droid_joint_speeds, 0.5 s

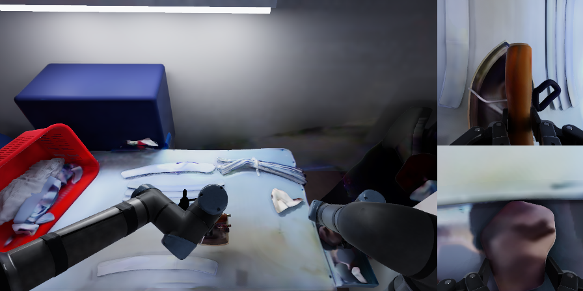R joints -116 -104 -132 -33 90 -113, 320 -615 -2, 1 0 -100, 100 -6 1, 73. L joints -130 -87 -120 -52 105 -130, 317 -46 193, 30 7 -95, 95 -1 30, 32. Camera -86 -64 998, 69 -3 -72, -3 -100 2

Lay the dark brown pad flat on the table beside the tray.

[0.00, 0.10, 0.04, -0.14, 0.00, 0.00, 0.32, 0.00, 0.00, 0.00, 0.00, 0.00, 0.00, 1.00]
